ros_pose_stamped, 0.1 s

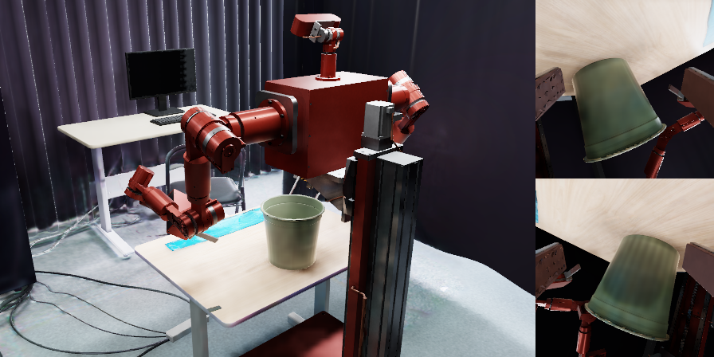R 357 -271 120, -25 80 -54, -80 -49 -35, 89. L 352 152 124, -23 -80 -56, 79 -48 37, 90. Camera -899 972 845, 72 -61 -34, -65 -76 0
right_pose: {position: {x: 0.3573, y: -0.2712, z: 0.1197}, orientation: {x: -0.803, y: 0.357, z: 0.316, w: 0.359}}
right_gripper: {position: 0.0890}
left_pose: {position: {x: 0.3523, y: 0.1523, z: 0.1240}, orientation: {x: 0.807, y: 0.358, z: -0.300, w: 0.360}}
left_gripper: {position: 0.0898}

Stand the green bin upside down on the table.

right_pose: {position: {x: 0.3111, y: -0.2538, z: 0.1168}, orientation: {x: -0.706, y: 0.417, z: 0.390, w: 0.420}}
right_gripper: {position: 0.0898}
left_pose: {position: {x: 0.3063, y: 0.1322, z: 0.1209}, orientation: {x: 0.710, y: 0.417, z: -0.383, w: 0.419}}
left_gripper: {position: 0.0903}
